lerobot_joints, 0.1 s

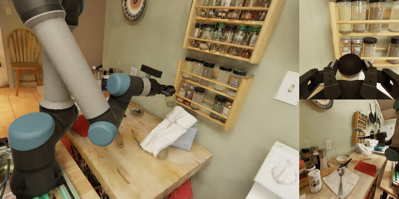R joints -227 -88 146 -224 -45 -11, 509 -87 299, 98 0 -18, 0 -100 -1, 48. Camera -90 -532 534, 69 62 -38, 71 -68 17
{"j1.pos": -226.5, "j2.pos": -87.7, "j3.pos": 146.5, "j4.pos": -223.9, "j5.pos": -44.5, "j6.pos": -10.5, "grip.pos": 56}

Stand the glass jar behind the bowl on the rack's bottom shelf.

{"j1.pos": -236.0, "j2.pos": -80.2, "j3.pos": 141.1, "j4.pos": -229.9, "j5.pos": -34.4, "j6.pos": -9.0, "grip.pos": 9}
